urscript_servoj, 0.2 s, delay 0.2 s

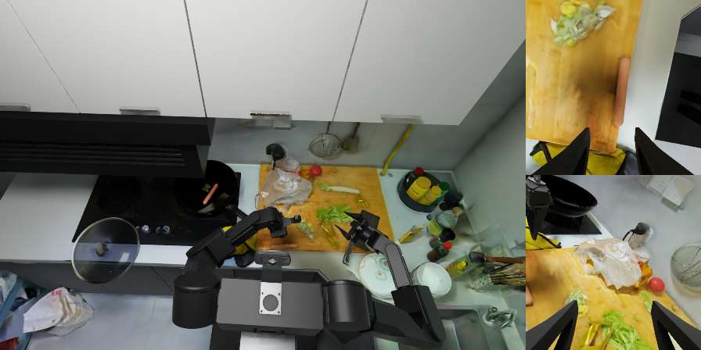R joints 2 54 2 -101 -25 41 -1, 397 -295 241, 67 69 -26, 73 -55 40, 63. L joints 36 -9 -52 90 40 -25 -88, 380 -53 133, 7 -31 -95, -98 -18 -2, 39. Camera -183 26 1368, 57 1 -82, 4 -100 2
servoj([0.0286, 0.9393, 0.0289, -1.7551, -0.4329, 0.7187, -0.0160]) # right
rq_move(94) # right
servoj([0.6230, -0.1616, -0.8989, 1.5739, 0.7021, -0.4368, -1.5408]) # left
rq_move(156) # left

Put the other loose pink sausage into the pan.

rq_move(93) # right
servoj([0.6776, -0.1193, -1.1091, 1.3960, 0.6747, -0.4332, -1.4394]) # left
rq_move(153) # left
